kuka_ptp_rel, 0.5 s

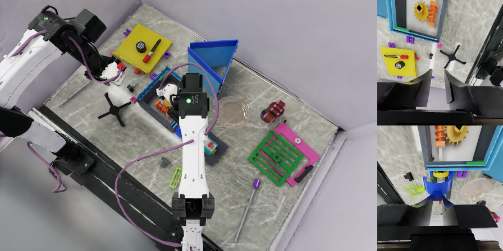R joints 36 129 133 -86 -13 -48, 352 -38 168, -2 27 -96, 100 -9 -4, 24. L joints 0 98 101 -88 25 81, 315 267 223, 7 -43 -90, -99 -13 -1, 34. Camera 201 -149 883, 20 15 -97, 58 -81 0

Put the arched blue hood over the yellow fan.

R: PTP_REL {A1 0.68, A2 0.52, A3 0.29, A4 0.67, A5 -0.04, A6 0.05}
R: GRIP(10.1)
L: GRIP(34.2)
